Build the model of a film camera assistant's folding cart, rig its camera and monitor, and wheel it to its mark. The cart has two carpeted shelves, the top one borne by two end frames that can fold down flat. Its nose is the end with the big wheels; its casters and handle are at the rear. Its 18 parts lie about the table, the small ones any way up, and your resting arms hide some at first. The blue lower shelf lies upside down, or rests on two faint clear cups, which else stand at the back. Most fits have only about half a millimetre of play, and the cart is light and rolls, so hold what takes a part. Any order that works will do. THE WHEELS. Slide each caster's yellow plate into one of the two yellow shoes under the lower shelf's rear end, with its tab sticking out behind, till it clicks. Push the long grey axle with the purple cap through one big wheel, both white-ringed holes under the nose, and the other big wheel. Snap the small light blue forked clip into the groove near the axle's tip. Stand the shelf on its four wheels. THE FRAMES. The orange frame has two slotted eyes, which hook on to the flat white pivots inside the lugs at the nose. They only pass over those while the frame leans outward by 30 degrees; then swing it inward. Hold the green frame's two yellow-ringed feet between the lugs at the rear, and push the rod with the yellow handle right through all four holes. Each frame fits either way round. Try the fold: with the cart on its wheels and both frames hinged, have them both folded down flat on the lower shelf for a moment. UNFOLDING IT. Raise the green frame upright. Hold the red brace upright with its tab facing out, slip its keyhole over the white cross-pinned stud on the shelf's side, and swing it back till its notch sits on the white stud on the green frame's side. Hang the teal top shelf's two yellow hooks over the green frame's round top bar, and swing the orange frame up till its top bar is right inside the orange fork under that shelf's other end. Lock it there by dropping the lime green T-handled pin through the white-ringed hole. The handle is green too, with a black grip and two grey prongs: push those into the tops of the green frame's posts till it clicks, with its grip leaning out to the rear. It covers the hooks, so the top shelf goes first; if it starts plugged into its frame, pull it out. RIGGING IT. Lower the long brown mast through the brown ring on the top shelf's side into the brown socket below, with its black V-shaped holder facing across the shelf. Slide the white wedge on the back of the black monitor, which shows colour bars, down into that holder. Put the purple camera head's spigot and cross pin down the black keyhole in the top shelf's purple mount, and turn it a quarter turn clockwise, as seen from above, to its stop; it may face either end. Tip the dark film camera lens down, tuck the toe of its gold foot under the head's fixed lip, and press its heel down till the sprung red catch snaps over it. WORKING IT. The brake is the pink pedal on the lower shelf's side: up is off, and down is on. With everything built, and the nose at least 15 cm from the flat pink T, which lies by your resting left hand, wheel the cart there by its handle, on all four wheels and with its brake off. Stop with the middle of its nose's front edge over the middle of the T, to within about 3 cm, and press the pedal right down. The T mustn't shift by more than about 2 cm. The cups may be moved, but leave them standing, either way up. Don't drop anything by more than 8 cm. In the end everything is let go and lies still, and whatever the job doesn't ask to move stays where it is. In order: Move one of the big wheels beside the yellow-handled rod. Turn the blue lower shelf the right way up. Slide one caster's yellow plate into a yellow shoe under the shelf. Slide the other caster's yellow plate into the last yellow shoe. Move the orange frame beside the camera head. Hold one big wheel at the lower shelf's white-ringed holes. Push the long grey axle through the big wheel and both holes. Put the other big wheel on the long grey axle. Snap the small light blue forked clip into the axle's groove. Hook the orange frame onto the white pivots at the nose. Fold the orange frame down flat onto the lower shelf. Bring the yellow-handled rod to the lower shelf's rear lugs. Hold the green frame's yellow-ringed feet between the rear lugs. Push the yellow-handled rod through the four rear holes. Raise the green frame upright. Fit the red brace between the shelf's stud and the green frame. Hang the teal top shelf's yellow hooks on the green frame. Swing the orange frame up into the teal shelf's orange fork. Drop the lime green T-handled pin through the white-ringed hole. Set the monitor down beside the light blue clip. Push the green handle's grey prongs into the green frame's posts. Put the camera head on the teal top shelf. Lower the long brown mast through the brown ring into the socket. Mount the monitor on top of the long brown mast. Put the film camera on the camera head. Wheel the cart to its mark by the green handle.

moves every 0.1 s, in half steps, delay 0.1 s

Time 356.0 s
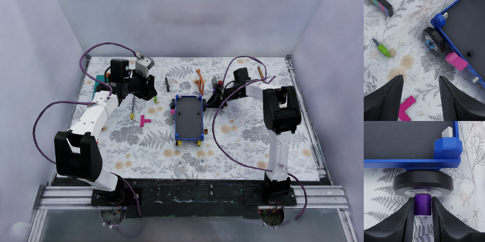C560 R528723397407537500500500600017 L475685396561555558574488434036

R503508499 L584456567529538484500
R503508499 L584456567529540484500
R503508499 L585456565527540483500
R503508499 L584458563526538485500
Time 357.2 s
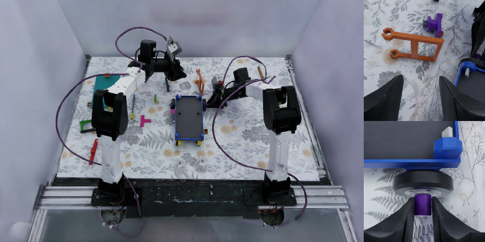C560 R528723398407537500500500600017 L508690422590532530534493406036

R503508499 L539524521515514491500
R503508499 L541540526515512491500
R503508499 L536532522514510493500
R503508499 L531538518511508496500
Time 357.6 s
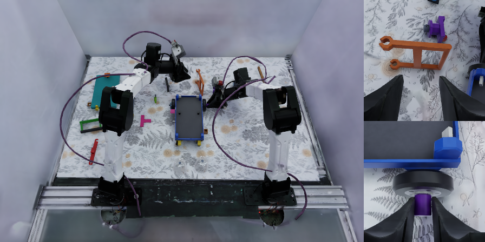C560 R528723398407537500500500600017 L512699425592530526529495404036

R503508499 L526528516511506496500
R503508499 L523522517511506494500
R503508499 L522524514511504496500
R503508499 L521526511508504497500
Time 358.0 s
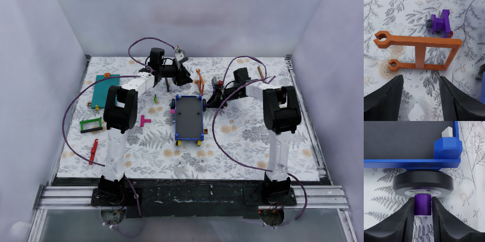C560 R528723398407537500500500600017 L514706427592529526528496404036

R503508499 L518512508506504496500
R504508500 L517510505506504496500
R504508500 L513508506505502498500
R503508499 L513508506505502498500
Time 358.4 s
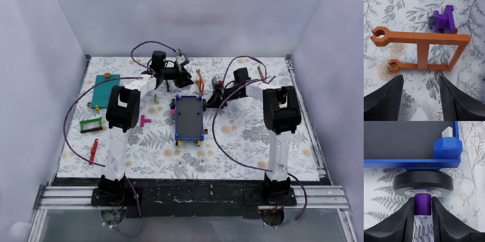C560 R528723398407537500500500600017 L515709428592528526528498404036

R503508499 L514512504
R503508499 L514516504
R503508499 L514518504
R503508499 L512514503
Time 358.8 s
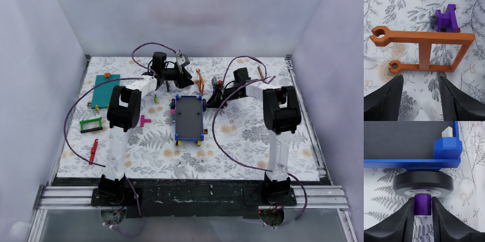C560 R528723398407537500500500600017 L516711428593528526527498404036

R503508499 L510506502
R503508499 L510500502
R503508499 L508498501
R503508499 L509498500
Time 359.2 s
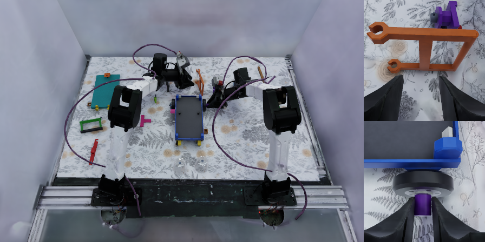C560 R528723398407537500500500600017 L516712428593528526527498404036

R504508500 L509498500
R503508499 L509498500
R503508499 L506500501
R503508499
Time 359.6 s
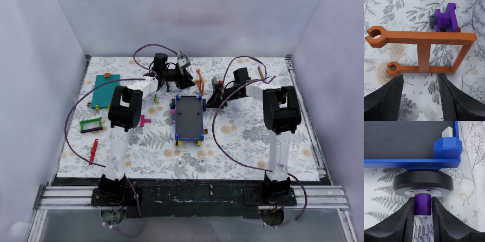C560 R528723398407537500500500600017 L517712428593527525526499404036

R503508499 L498498504
R503508499 L498496504
R503508499 L498492504
R503508499 L498494504
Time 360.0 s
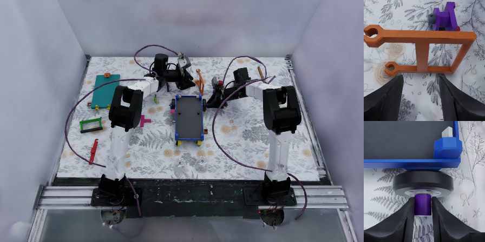C560 R528723398407537500500500600017 L517713428593527525526499404036

R503508499 L498492504
R504508500 L515500506
R504508500 L528508510501500498500
R504508500 L527510507
R503508499 L531520505
R503508499 L529522504
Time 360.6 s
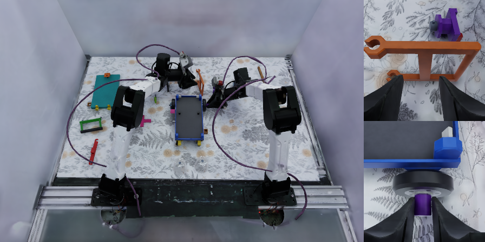C560 R528723398407537500500500600017 L521714429593526524525499403036

R503508499 L526516509
R503508499 L525512508
R503508499 L517510505
R503508499 L515508506
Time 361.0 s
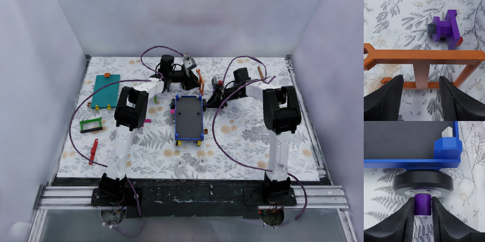C560 R528723398407537500500500600017 L525716429594526524525499403036

R503508499 L514508508
R503508499 L516510509
R503508499 L517514507
R503508499 L514512504
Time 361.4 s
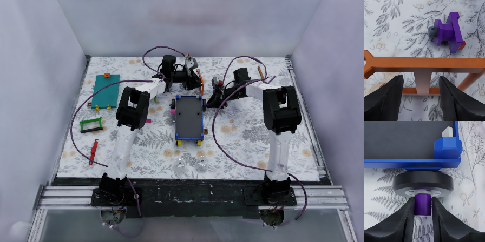C560 R528723398407537500500500600017 L526717430593526524525499403036

R503508499 L510508502
R503508499 L506502502
R503508499 L503498503
R503508499 L503498503
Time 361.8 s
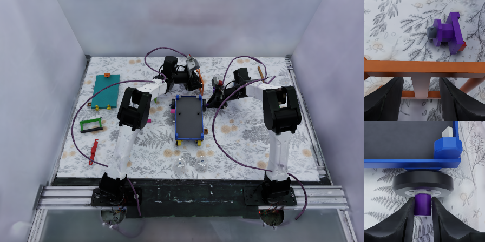C560 R528723398407537500500500600017 L527718430593526524526499403036

R503508499
R504508500
R504508500
R504508500
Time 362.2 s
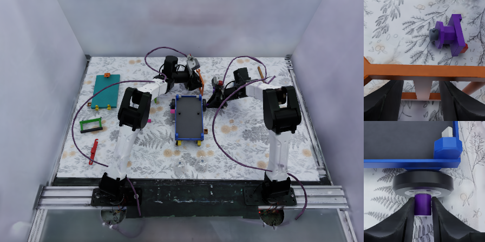C560 R528723397407537500500500600017 L528718431593527525526499404036

R503508499
R503508499
R503508499
R503508499
R503508499
R503508499 L500502500500502500463
R503508499 L500502500500502500463
R503508499 L498502499500502500476
R503508499 L499502497498502499487
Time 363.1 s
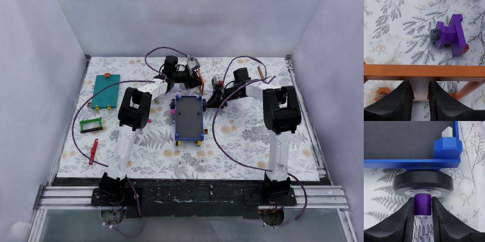C560 R528723397407537500500500600017 L528718431593526525526499404013

R504508500 L499502497498502499487
R504508500 L499502497498502499487
R503508499
R503508499
R503508499
R504508500
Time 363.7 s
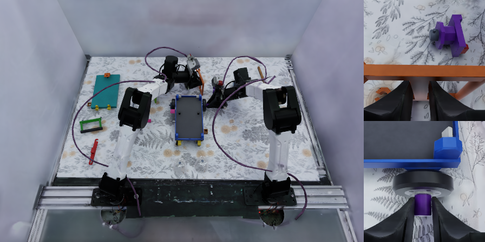C560 R528723397407537500500500600017 L528718431593526525526499403014

R503508499
R503508499
R503508499
R503508499
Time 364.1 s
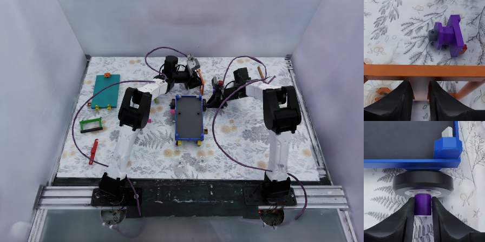C560 R528723397407537500500500600017 L528718431594526524525499403014

R503508499
R503508499
R503508499
R503508499
R503508499
R504508500 L498482499
R504508500 L498462499
R504508500 L488426488
R503508499 L477388477
R502508501 L468378478491488496490
R503508499 L460372481482478490490
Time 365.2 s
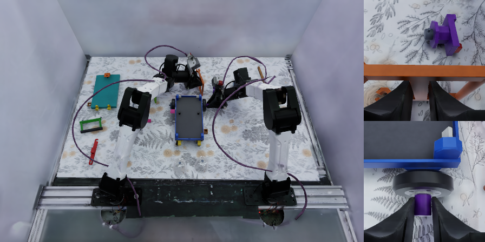C560 R528723398407537500500500600017 L527714428593529523525494403014

R503508499 L457390494475468487490
R503508499 L453424508469460486490
R503508499 L454450520466456488490
R503508499 L458460521464454487490
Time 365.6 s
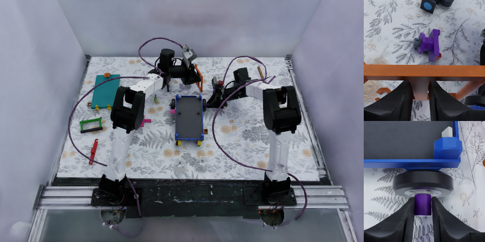C560 R528723398407537500500500600017 L523705427591529529537476410014

R504508500 L462452523467454486490
R503508499 L463440525471452485490
R503508499 L464430528474452484490
R503508499 L461428529476452485490
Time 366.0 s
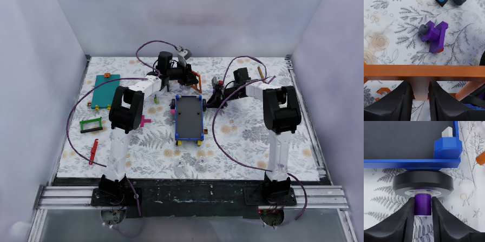C560 R528723398407537500500500600017 L520708428586535538551455427014

R504508500 L462434527474452484490
R504508500 L459440524472450484490
R503508499 L461446520470450483490
R503508499 L462450516470450483490
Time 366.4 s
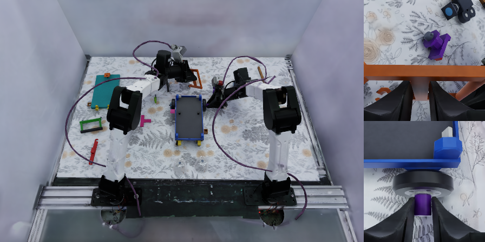C560 R528723398407537500500500600017 L517706431579538548560440447014

R503508499 L463448515471450481490
R503508499 L465448511474450480490
R503508499 L468446508475448478490
R503508499 L471444507477448477490
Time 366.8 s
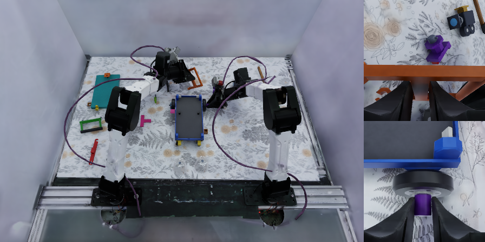C560 R528723398407537500500500600017 L514708431571543555564428473014

R504508500 L478442506481448474490
R503508499 L483438504483448473490
R503508499 L486436503487446470490
R502508501 L494432499489448469490
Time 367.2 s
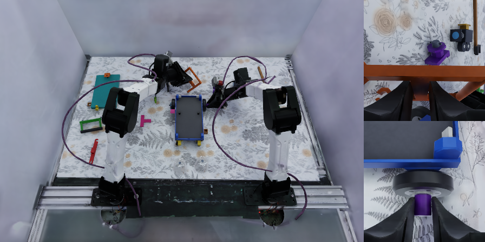C560 R528723398407537500500500600017 L509709431561548563560420502014

R504508500 L500430496492448468490
R504508500 L500428496495446467490
R503508499 L497428497497444466490
R502508501 L495430496497444466490
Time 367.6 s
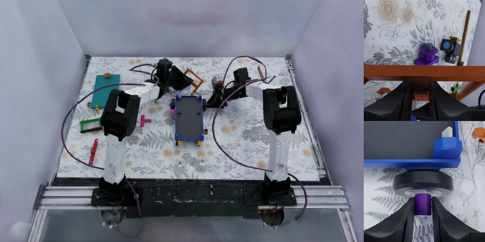C560 R528723398407537500500500600017 L510709427553550568548416525014

R503508499 L493430497497444466490
R504508500 L492430499497444466490
R503508499 L489432495497442466490
R503508499 L486432492497442466490
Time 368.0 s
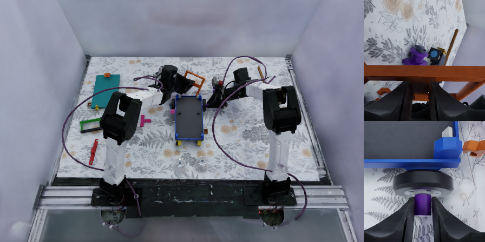C560 R528723398407537500500500600017 L511709424542552574530415543014

R502508501 L481436488496442468490
R503508499 L475436487496446470490
R503508499 L473442493499456478490
R503508499 L466448492502468486490
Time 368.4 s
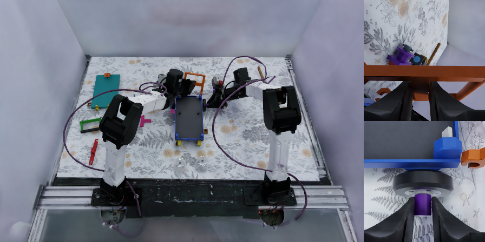C560 R528723398407537500500500600017 L511706421533553578509416553014

R504508500 L465454491506478492490
R504508500 L464458487508484497490
R504508500 L467456486510486498490
R503508499 L469456486509488500490
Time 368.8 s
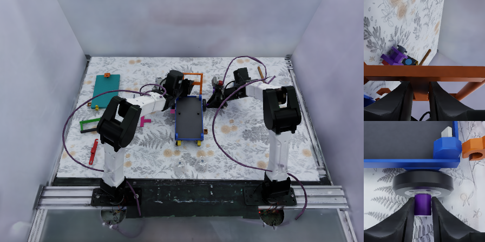C560 R528723397407537500500500600017 L508705420529553580502416555014

R502508501 L471458485509492500490
R502508501 L479462489509494500490
R504508502 L482466490508496501490
R504508502 L486468492508496501490
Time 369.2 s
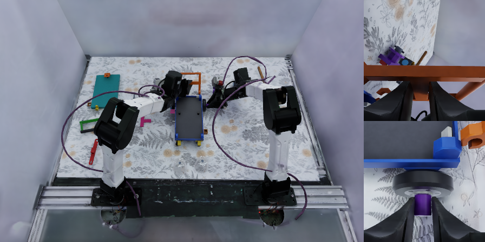C560 R528723397407537500500500600017 L507704419528552581500416554014

R504508502 L485468494508496501490
R502508501 L485470494508496501490
R502508501 L485470494508496501490
R504508502 L486472496508496501490
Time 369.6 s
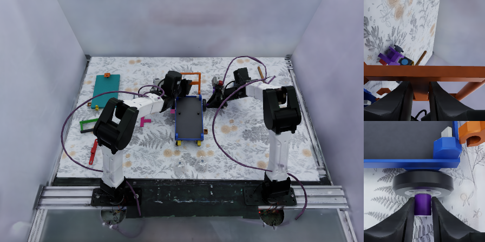C560 R528723397407537500500500600017 L506703418528552581499416554014

R504508502 L489476500508496501490
R504508500 L491486505506498502490
R502508501 L496496505
R502508501 L498498504
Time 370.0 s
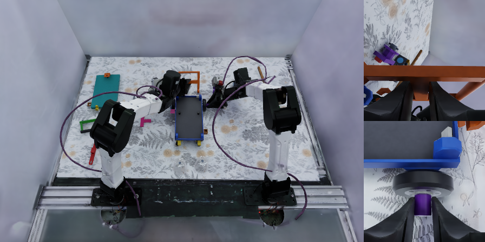C560 R528723397407537500500500600017 L505700418527550582499415552014

R502508501
R504508502
R504508500 L503498503
R504508500
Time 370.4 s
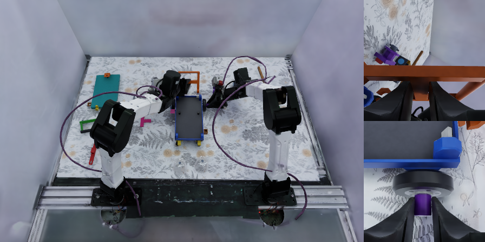C560 R528723397407537500500500600017 L505700418526550582500415552014

R504508502
R502508501
R502508501
R502508501
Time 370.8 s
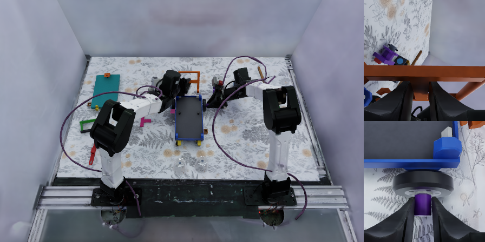C560 R528723397407537500500500600017 L505700418526549583500414551014

R504508502
R504508502 L501504498
R504508500 L499508497
R504508502 L499508497
R504508502 L499508497
R502508501 L500512496
R502508501 L498512495
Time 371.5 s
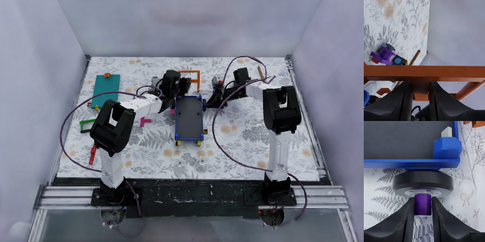C560 R528723397407537500500500600017 L505699418527549583499414551014

R502508501 L498512495
R504508502 L497510497
R504508500 L501504498
R504508500
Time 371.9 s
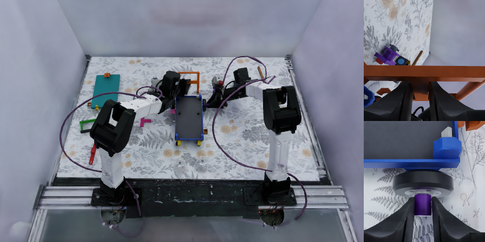C560 R528723397407537500500500600017 L505700418526550583500414551014

R504508502
R502508501
R502508501
R502508501
R504508502
R504508500
R504508500 L503500499
R504508502
R502508501
R502508501
R502508501
R504508502
R504508502
R504508500
R504508502
R502508501
R502508501
R502508501
R504508502
R504508500
R504508500
R504508502
R502508501 L502502501
R502508501
R504508502
R504508502
R504508502
R502508501
R504508502
R504508502
R504508502
R502508501
R502508501
R504508502
R504508502
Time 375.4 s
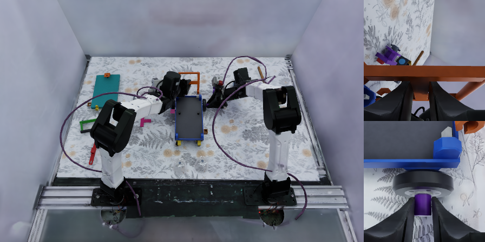C560 R528723398407537500500500600017 L505701418526550583500414552014

R504508502 L499496502
R504508502 L501502498
R502508501 L502506496
R502508501 L501510494
R504508502 L500516491
R504508500 L498518490
R504508500 L496520489
R502508501 L495518491
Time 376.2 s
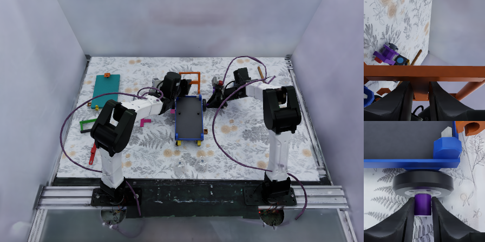C560 R528723398407537500500500600017 L506701417527549583499414551014

R502508501 L497516492
R504508502 L494516493
R504508502 L496514494
R504508502 L497508497
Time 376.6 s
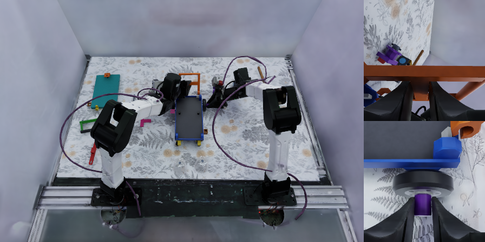C560 R528723398407537500500500600017 L505702417526549583499414551014

R502508501 L499504497
R504508502
R504508502
R504508502
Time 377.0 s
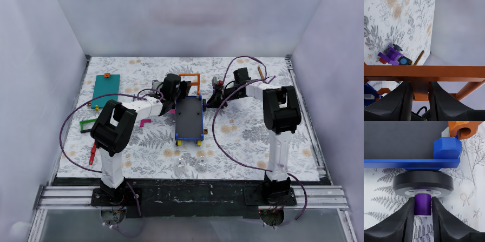C560 R528723397407537500500500600017 L505702417526549583499414551014

R502508501
R504508502
R504508502
R504508502 L500502500
R502508501
R502508501
R504508502
R504508502
R504508502
R504508502
R504508502
R504508502
R504508502
R502508501
R502508501
R504508502
R504508502
R504508502
R504508502 L499506497
R504508502 L501512494
R504508502 L500516491
R504508502 L499522487
R502508501 L499524487
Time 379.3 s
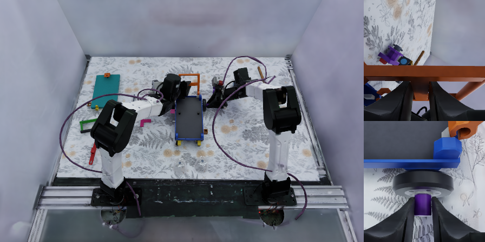C560 R528723398407537500500500600017 L505703417526549583499414551014

R504508502 L500528485
R504508502 L500532480
R504508502 L500534480
R502508501 L500534480497502503490
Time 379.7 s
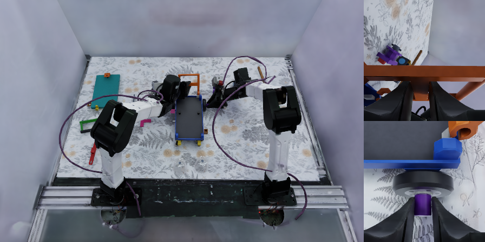C560 R528723398407537500500500600017 L505703416527547584497413549014

R504508502 L500532480496502505490
R504508502 L500532480493504506490
R504508500 L500534480493504506490
R504508500 L502534481493504506490
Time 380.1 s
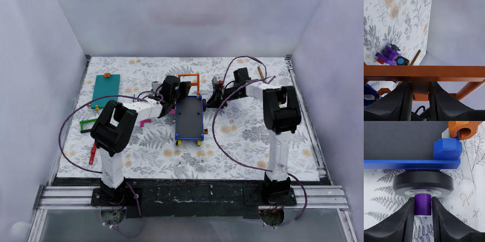C560 R528723398407537500500500600017 L505703416527546585497413549014

R502508501 L501532483493504506490
R502508501 L501532483492504508490
R503508499 L500532485491502507490
R504508502 L500530485491502507490
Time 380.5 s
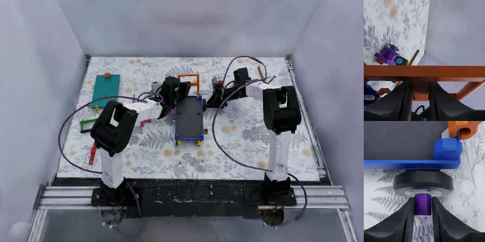C560 R528723398407537500500501600017 L505703416527545585496412547014

R504508502 L501528487491502507490
R504508500 L501528487491504507490
R504508502 L501528487491504507490
R504508502 L501526487491504507490
R502508501 L501526487491504507490
R504508500 L501526487491504507490
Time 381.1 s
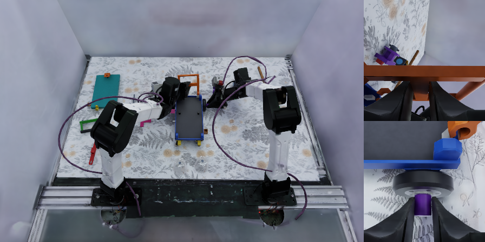C560 R528723398407537500500501600017 L505705415526548584498413550014

R504508502 L502512496
R504508502 L500496504
R504508502 L500496504
R506508502 L500496504
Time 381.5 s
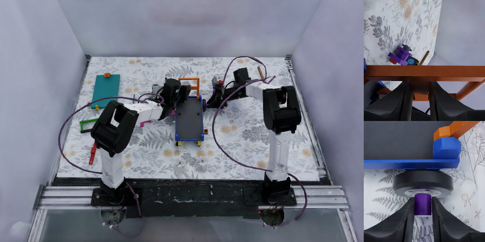C560 R528723397407536500500501600017 L505707414526549583500414551014

R506508502 L500496504
R504508502 L500498504
R504508502 L500496504
R503508503 L500498504
R506508502 L501496503
R504508502 L501496503
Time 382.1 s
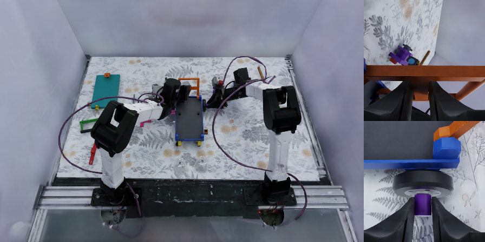C560 R528723397407536500500501600017 L505707414526550583500414552014

R506508502 L501496503
R503508503 L500496500507500499490
R506508502 L501496498513500499490
R504508502 L499498493520500500490
R506508502 L498496490526500500490
R504508502 L498494488528498501490
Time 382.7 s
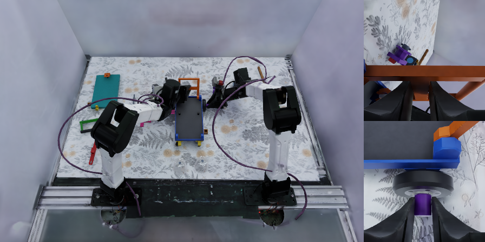C560 R528723397407536500500501600017 L505706414528545585500411546014

R506508502 L498494488528498501490
R503508503 L497496488528496501490
R503508503 L497496488528496501490
R505508504 L497496488526496500490
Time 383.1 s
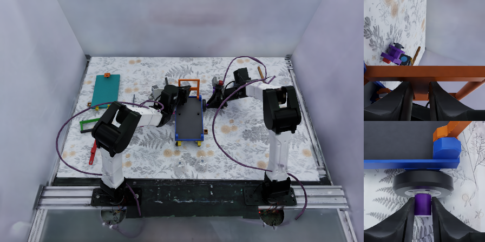C560 R528723397407536499500501600017 L505705412528533590499406535014

R505508504 L498496488523496501490
R504508502 L497498492517496501490
R503508503 L497500492512496503490
R505508504 L496500494506496501490
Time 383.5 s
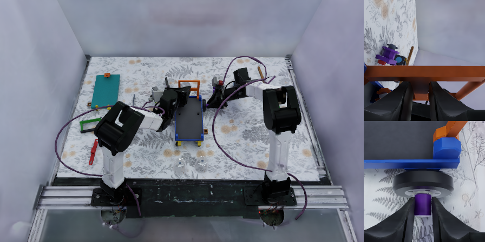C560 R528723397407536500500501600017 L505704412528526592500404527014

R506508502 L496502494504496502490
R504508502 L496502494
R503508503 L498502495
R503508503 L498502495
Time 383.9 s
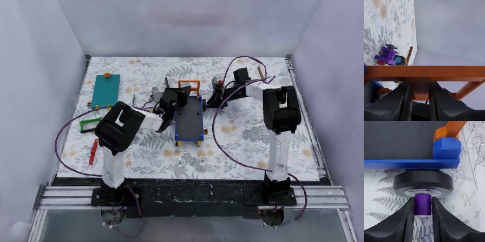C560 R528723397407536500500501600017 L505704411528525593500403526014

R506508502 L497502497
R506508502 L497502497
R504508502
R503508503
